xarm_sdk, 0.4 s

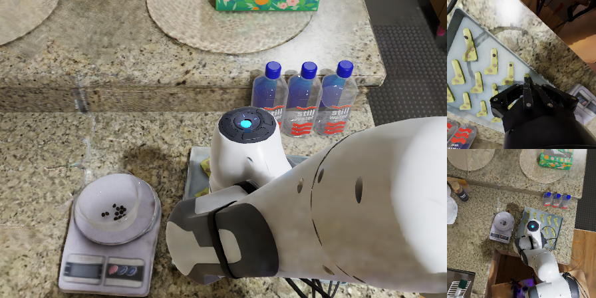R 419 9 22, -1 0 -100, -16 99 0, 5. Camera 90 180 812, 55 -24 -80, -37 -93 2
arm.set_servo_cartesian([419.1, 9.2, 22.3, -179.8, -0.5, -170.8])
arm.set_gripper_position(48)

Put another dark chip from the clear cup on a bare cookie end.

arm.set_servo_cartesian([420.2, 9.4, 22.4, -179.8, -0.2, -170.9])
arm.set_gripper_position(199)
